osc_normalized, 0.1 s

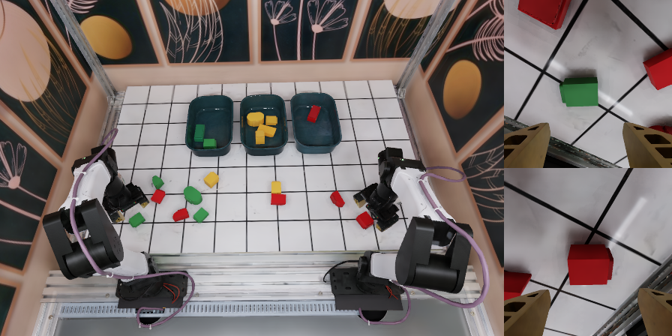R 178 -334 68, -6 3 -100, -87 -49 4, 68. L 203 379 72, -6 -3 -100, 59 -81 -2, 56. Camera -162 -2 956, 50 2 -87, -1 -100 -2

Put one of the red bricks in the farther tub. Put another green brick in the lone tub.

[0.000, 0.000, 0.000, 0.000, 0.000, 0.000, -0.45, 0.000, 0.000, 0.000, 0.000, 0.000, 0.000, -0.21]
